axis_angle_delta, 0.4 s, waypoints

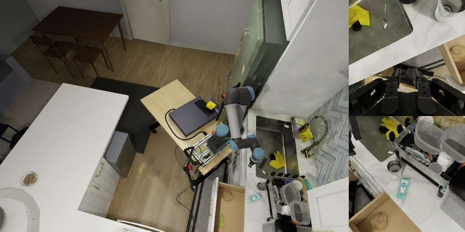R 375 -7 167, 5 16 -98, 22 -96 -15, 25. Camera 380 -864 1732, -43 34 -84, 61 79 0

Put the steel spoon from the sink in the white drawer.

position: -2.1 12.5 8.5; rotation: -0.85 -0.42 -0.31 18.4; gripper: 2.5
